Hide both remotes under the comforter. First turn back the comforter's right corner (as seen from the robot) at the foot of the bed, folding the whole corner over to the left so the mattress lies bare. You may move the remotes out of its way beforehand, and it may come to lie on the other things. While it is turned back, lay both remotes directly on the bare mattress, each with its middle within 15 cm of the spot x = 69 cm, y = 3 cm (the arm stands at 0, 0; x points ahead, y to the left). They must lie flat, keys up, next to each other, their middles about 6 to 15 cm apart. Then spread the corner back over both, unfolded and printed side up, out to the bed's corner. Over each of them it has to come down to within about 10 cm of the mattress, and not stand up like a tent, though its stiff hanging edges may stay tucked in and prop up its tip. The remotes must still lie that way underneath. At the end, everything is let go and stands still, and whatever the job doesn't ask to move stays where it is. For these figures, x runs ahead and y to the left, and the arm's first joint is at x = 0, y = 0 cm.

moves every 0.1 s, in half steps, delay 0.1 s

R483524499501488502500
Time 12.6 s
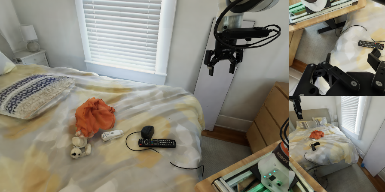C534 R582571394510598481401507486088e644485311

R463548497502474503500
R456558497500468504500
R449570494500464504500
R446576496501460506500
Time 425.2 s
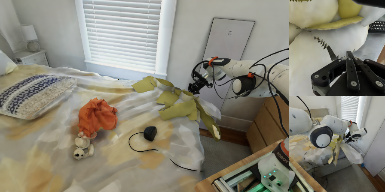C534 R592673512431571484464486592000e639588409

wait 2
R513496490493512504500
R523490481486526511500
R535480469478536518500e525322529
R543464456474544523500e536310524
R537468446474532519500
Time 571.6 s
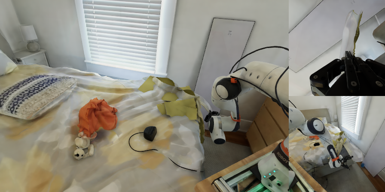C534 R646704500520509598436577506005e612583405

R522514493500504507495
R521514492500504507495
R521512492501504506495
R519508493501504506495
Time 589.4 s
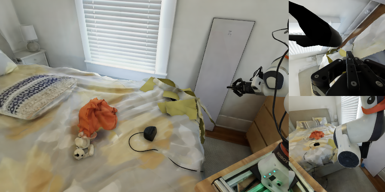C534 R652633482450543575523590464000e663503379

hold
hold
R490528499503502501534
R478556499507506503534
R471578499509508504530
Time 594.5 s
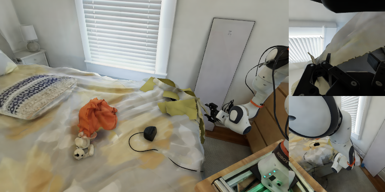C534 R627691492461525589512597478088e666558408

R502492553
R512478535
R517464520495502503500
R520452506495502503500
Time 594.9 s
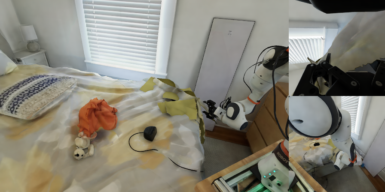C534 R626689499461525589512597478088e664558408

R522442498494500501500
R524434492494500501500
R522428486495500503500
R520422483496500505500
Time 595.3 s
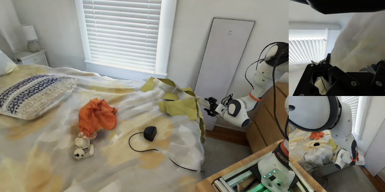C534 R629683501461524589512597479088e664554408

R516420480496500505500
R512418481499500506500
R508414483
R508414483501498506500
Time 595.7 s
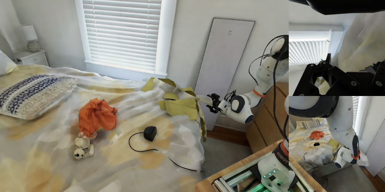C534 R631674501462523590511597479088e666546406

R508412483501498506500
R506432482501498506500
R503452482499498506500
R500468481499498506500
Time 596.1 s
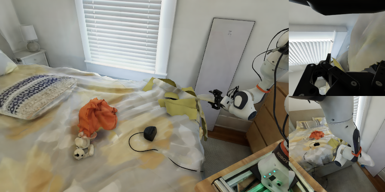C534 R632665501462522590511598481088e666539404

R499478484499498506500
R499482484499498506500
R500482486
R500484488
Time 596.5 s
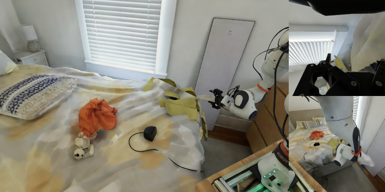C534 R632664500462522590510598481088e667537403

R502486492
R500490496
R499496498
hold
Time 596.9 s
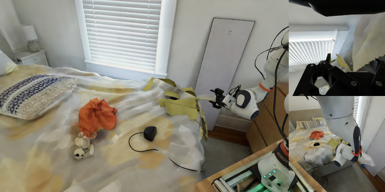C534 R633662499461521590508598480088e668536402

R497504502
R497504502
R499504503
R499504503
R499504503
R499504503
R499504503
R499504503
R500506514
R500508526
R500510538
R500514545
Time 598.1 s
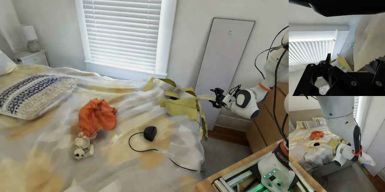C534 R632661500461521590508598481088e668536402

R502526534499500498485
R502534522497500499485
R505540511497500499474
R506542506496500498485
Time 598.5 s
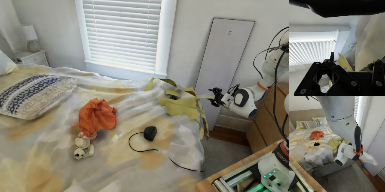C534 R632662503461520590508598482073e667538403

R508542505496500498471
R508540505498500497482
R507538503499500498471
R507538503499500498478
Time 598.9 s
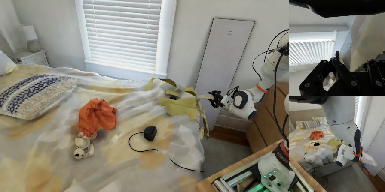C534 R632666503461521590507598481046e668541404

R507536503501500497474
R505532504501498497484
R505528504501498497486
R505526504501500497480
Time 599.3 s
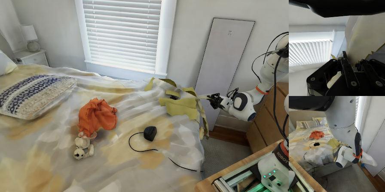C534 R633670502460521589507598480017e668544404

R505530504501500497484
R505530504501500497486
R505530504501500497487
R505528504501500497488
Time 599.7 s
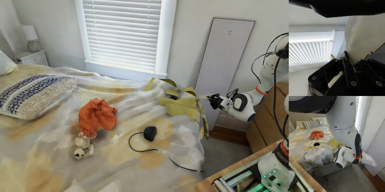C534 R633670502460521589507598480012e668545405

R505528504500500496488
R505526504
R505526504
R504524502
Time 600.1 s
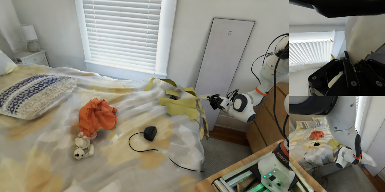C534 R633671502460520590506598481012e668545405

R504522502
R504520502
R504518502
R504518502
R504518502
R504518502
R504516502
R504516502
R504516502
R504516502
R504516502
R504516502
R504516502
R500504500500500496490
R496492498502500496490
R492478495
R487466491505500497490
R480458484506500499490
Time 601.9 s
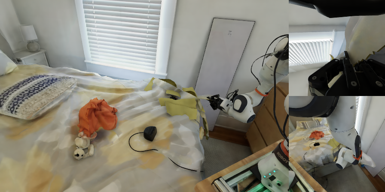C534 R633672502460520590506598481012e668546405

R473452479506500499490
R465452470506500499490
R457454465506500499490
R463458471
